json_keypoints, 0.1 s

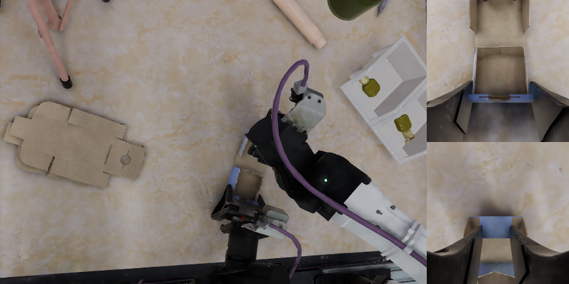R 345 -74 49, 53 -18 -83, -32 -95 1, 35. L 226 -34 22, 89 -29 -35, -32 -95 0, 70. Camera 302 199 703, 5 -24 -97, -1 -97 24
{"right": {"points": [282.2, -52.0, 148.3, 354.0, -48.3, 48.4, 336.5, -99.9, 48.8]}, "left": {"points": [118.9, 1.5, 63.5, 211.6, -76.6, 21.8, 240.1, 9.0, 22.2]}}

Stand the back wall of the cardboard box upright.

{"right": {"points": [267.0, -48.6, 154.7, 350.0, -55.8, 65.6, 335.6, -96.7, 66.1]}, "left": {"points": [118.9, 1.5, 63.4, 212.6, -73.6, 21.8, 239.0, 6.0, 22.1]}}
